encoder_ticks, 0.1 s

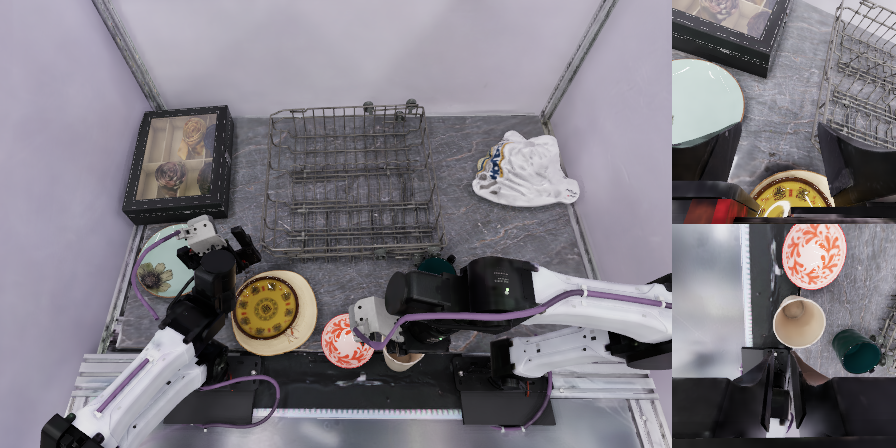R joints 84 66 75 -75 -4 -9, 11 -93 227, -4 41 -91, 100 8 -1, 17. L joints -27 30 13 -4 -39 -26, 250 281 132, 93 22 -30, 29 -94 20, 85. Camera -171 9 950, 50 4 -87, 1 -100 -4
3002,2794,2903,1190,2002,1950,17,1737,2394,2194,2000,1605,1752,85

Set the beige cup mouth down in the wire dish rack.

3106,2817,2837,1170,2082,1952,42,1737,2394,2194,2000,1605,1752,85
